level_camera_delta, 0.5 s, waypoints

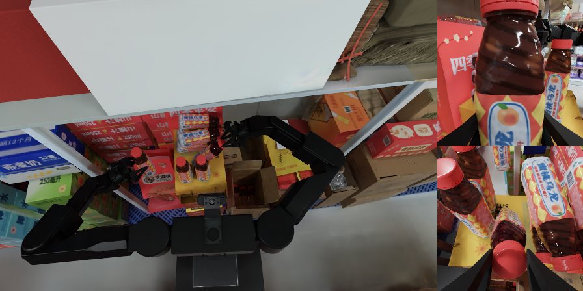R 5 923 492, -80 59 -12, -12 3 99, 36. L -347 964 415, 86 -10 50, 50 -1 -87, 55. Camera 1699, -2 89 46, 100 2 0

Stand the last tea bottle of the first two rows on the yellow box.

R505457500509499452464 L500500500500500500460
